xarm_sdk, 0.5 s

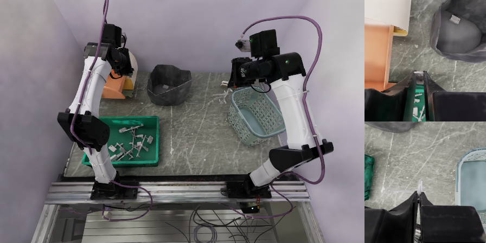R 348 -183 352, 61 27 -74, 26 -96 -13, 5. L 469 248 288, 66 -4 -75, 10 -99 14, 13. Camera -125 37 852, 51 -4 -86, -1 -100 4
right.set_servo_cartesian([347.6, -182.6, 352.4, -169.8, -41.0, 8.7])
right.set_gripper_position(50)
left.set_servo_cartesian([469.5, 247.9, 288.2, 169.5, -40.3, 12.6])
left.set_gripper_position(119)

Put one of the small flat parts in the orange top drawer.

right.set_servo_cartesian([350.7, -350.9, 327.5, -197.1, -31.1, 27.2])
right.set_gripper_position(0)
left.set_servo_cartesian([504.6, 403.8, 280.8, 189.6, -45.6, 4.6])
left.set_gripper_position(0)
